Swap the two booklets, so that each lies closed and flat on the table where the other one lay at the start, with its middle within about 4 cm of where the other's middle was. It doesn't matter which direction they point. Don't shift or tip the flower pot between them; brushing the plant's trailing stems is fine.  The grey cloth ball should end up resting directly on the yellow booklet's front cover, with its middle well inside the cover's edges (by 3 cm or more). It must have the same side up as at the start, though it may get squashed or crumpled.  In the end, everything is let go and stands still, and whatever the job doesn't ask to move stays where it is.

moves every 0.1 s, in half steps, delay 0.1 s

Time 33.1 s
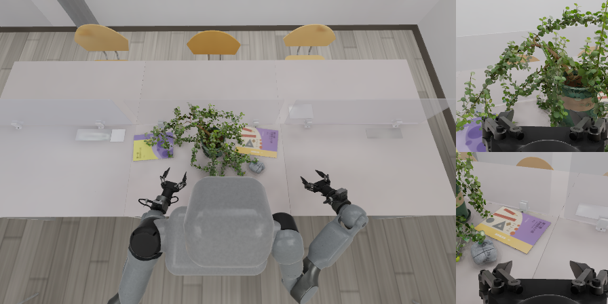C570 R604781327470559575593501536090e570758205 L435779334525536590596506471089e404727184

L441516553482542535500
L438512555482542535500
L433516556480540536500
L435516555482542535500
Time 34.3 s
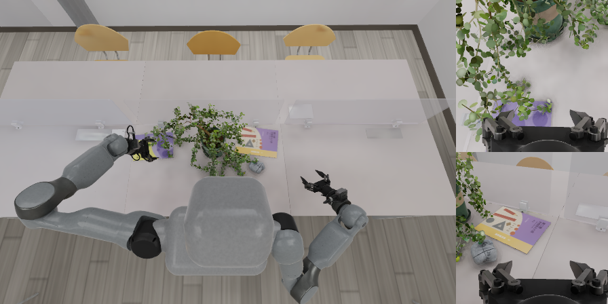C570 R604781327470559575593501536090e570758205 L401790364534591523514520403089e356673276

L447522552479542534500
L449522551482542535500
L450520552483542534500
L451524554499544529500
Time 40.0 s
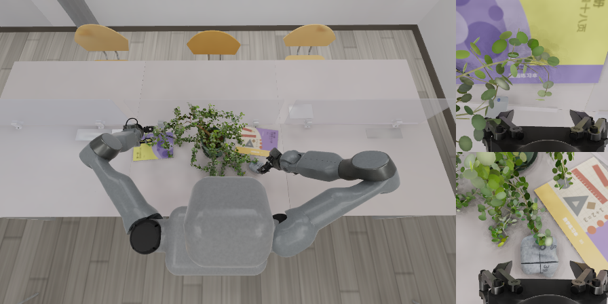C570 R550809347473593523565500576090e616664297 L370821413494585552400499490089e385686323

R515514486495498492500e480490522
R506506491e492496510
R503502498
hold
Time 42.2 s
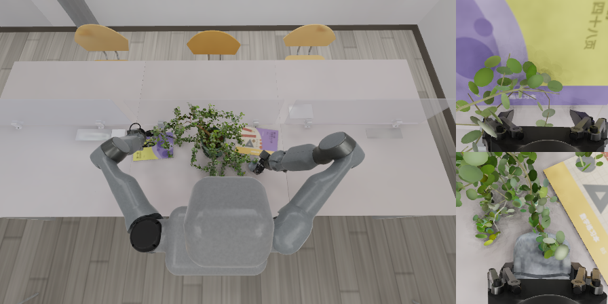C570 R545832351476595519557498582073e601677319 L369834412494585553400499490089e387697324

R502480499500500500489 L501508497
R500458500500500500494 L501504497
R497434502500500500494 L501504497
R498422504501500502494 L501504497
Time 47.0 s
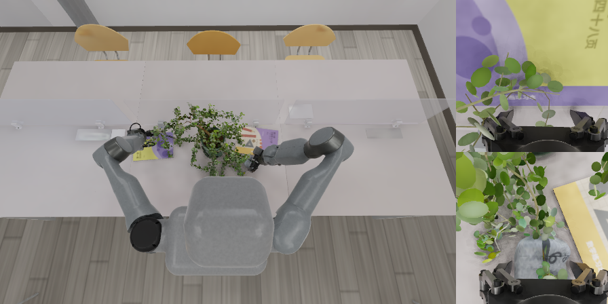C570 R537833356474595515547499588089e594678325 L369834412494585553400499490090e389698325

L501504497
L501504497
L501504497
L501504497
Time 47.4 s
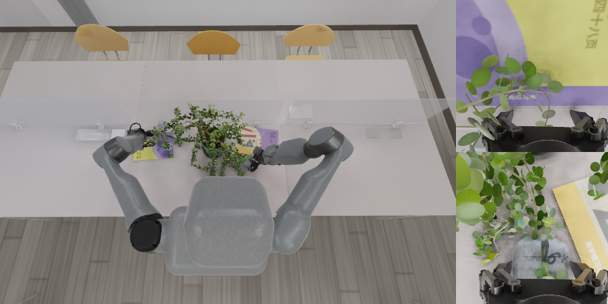C570 R537834356474595515547499588089e593679325 L369834412494585553400499490090e389698325

L501504497
L501506497
L501506497
R500500500500500500494 L501504497
R500500500500500500494 L501504497
R500500500500500500488 L501504497
R500500500500500500488 L501504497
R500500500500500500488 L501504497
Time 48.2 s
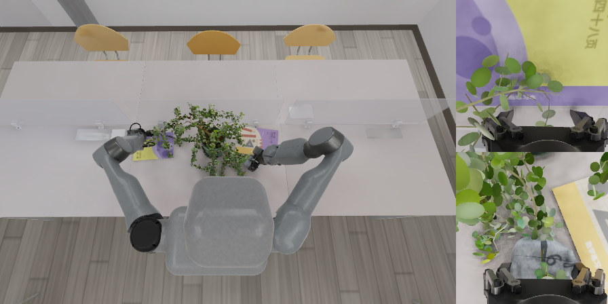C570 R537834356474595515547499588079e593679325 L369834412494585553400499490090e389698325

R500500500500500500488 L501506497
R500500500500500500488 L501504497
R499500498500498500488 L501504497
R499500498500498500488 L501504497
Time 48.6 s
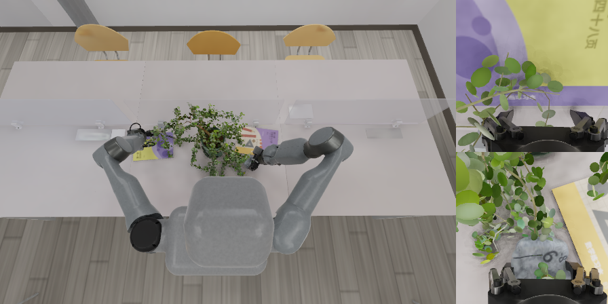C570 R536834356474595515547499588071e593679325 L369834412494585553400499490090e389698325

R500500500500500500494 L501504497
R502500499500500500494 L501504497
R502500499500500500494 L501504497
R502500499500500500504 L501506497
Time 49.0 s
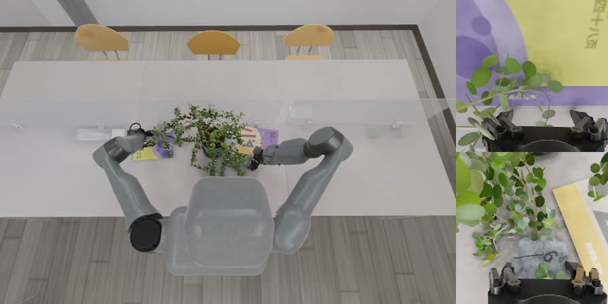C570 R536834356474595515546499589071e594678325 L369834412494585553400499490090e389698325

L501504497
L501504497
L501504497
L501504497
L501506497
L501506497
L501504497
L501504497
L501504497
L501504497
L501504497
R504480495 L501502497
R509462492 L501498497
R515452486 L502498485
R520452478 L501498476
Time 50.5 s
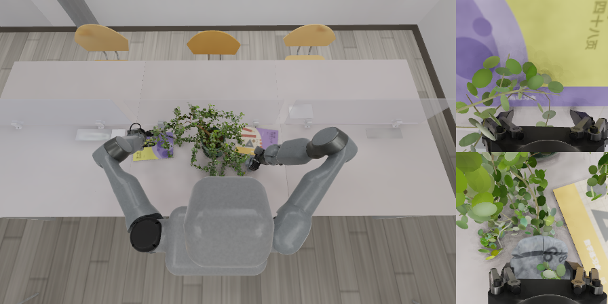C570 R538829355474595515546499589071e596675323 L370834412494585552400499490090e388698325

R526452465 L499498468497498499500
R531450459 L499498465494496499500
R531454462 L501498452492496498500
R527458467 L502498440490496499500
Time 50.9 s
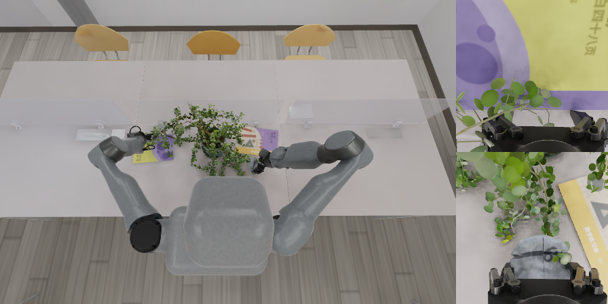C570 R543820347474595515546499589070e602667315 L370834405494587550401499489090e386694324

R514476482 L502498428487494498500
R504490495 L506498423487494498500
L505498421487494498500
L508500422486496497500
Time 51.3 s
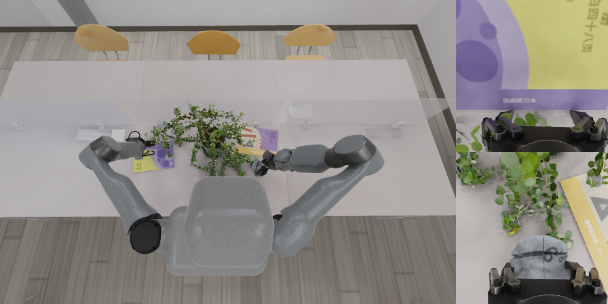C570 R546816344474595515546499589070e606663310 L371835388493591540401499485090e382686321

L510500421486496497500
L510498421486496497500
L511500420486498497500
L510500421487498498500
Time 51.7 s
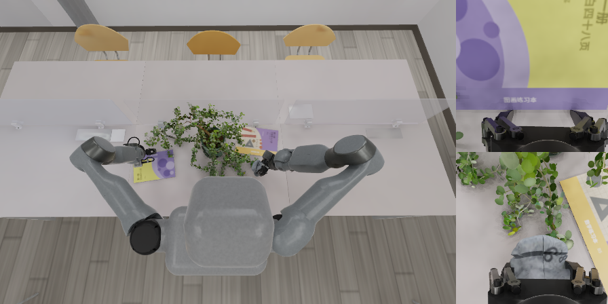C570 R546816344474595515546499589070e606663310 L373835374494595532401499483090e380682318

L511500423489498497500
L514498423489498497500
L511498427492498498500
L513500433493500500500
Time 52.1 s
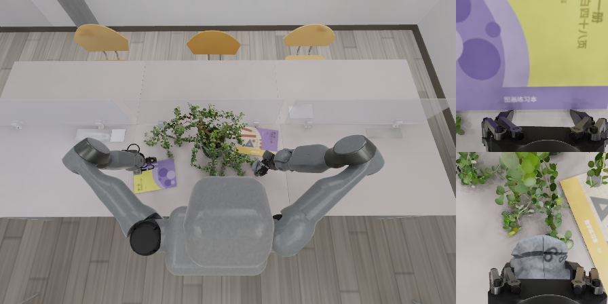C570 R546816344474595515546499589070e606663310 L375835358495597524402499483090e377678315

L508500445494500499500
L509500454494500499500
L500488486
L496476512
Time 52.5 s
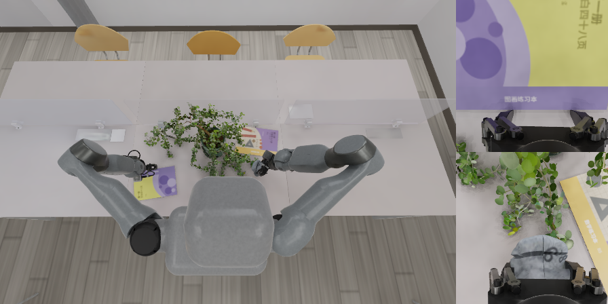C570 R546816344474595515546499589070e606663310 L377835347496598519401499483090e376675313

L486458523503494501500
L482446516504490500500
L477464498503468498500
L474482485501448497500
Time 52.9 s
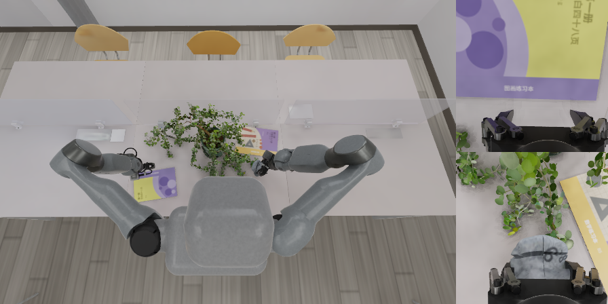C570 R546816344474595515546499589070e606663310 L375828346495598518403499476090e374670310

L474494476500444496500
L471494480502446496500e460510447
L465496474501444497500e458512444
L468496475501442497500
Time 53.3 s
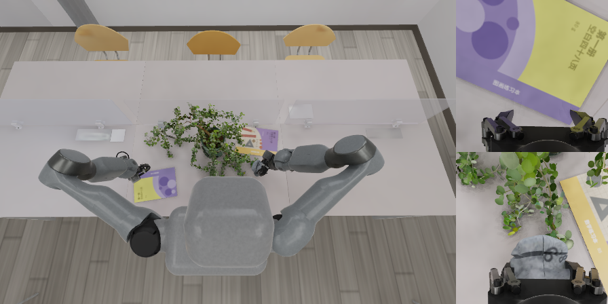C570 R546816344474595515546499589070e606663310 L369827338491599512421500439090e367670300

L466494479502444496500
L465496477502444496500
L459496476502442499500
L459496476500442500500
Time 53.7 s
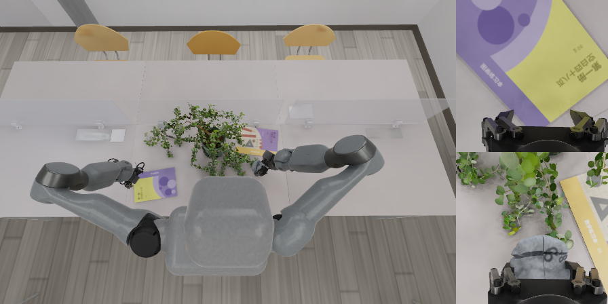C570 R546816344474595515546499589070e606663310 L363828329490599506453501412090e360673290

L460496478501442497500
L460496478501442497500
L459496479500448500500
L462496481500452500500
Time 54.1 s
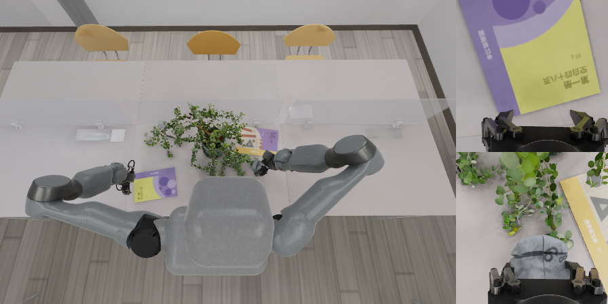C570 R546816344474595515546499589070e606663310 L356828319491600499497499400090e355677279

L469496488503464501500e485518453
L475496494503474501500e488514462
L485496502501486502500
L485494509
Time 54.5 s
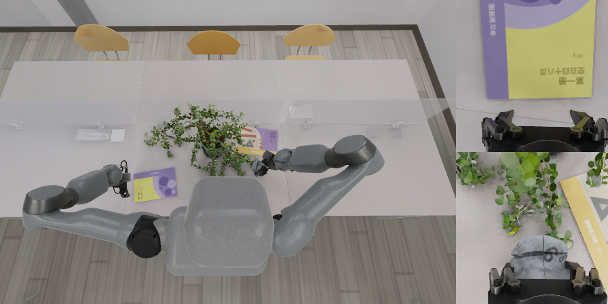C570 R546816344474595515546499589070e606663310 L353828316493600497516498401090e353679272

L489496509
L489496509
L489496509
L489496509
L494496506
